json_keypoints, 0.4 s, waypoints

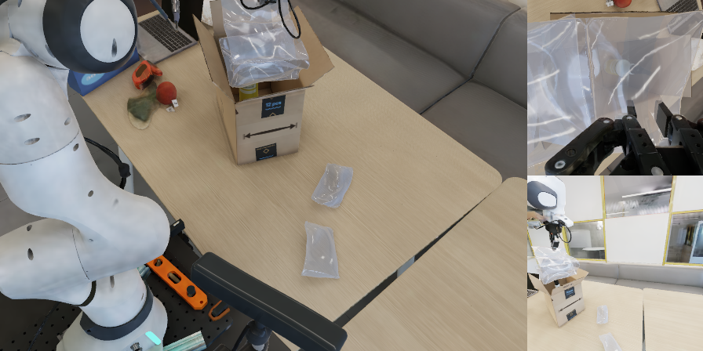R 635 276 545, 18 45 -87, 54 70 47, 28. Camera -40 -424 1098, 44 44 -78, 72 -70 1
{"arm": {"points": [613.3, 220.9, 649.9, 621.8, 258.8, 533.9, 647.3, 292.2, 556.4]}}

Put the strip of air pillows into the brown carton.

{"arm": {"points": [698.0, 314.2, 519.8, 714.9, 357.6, 408.8, 725.6, 371.9, 417.8]}}
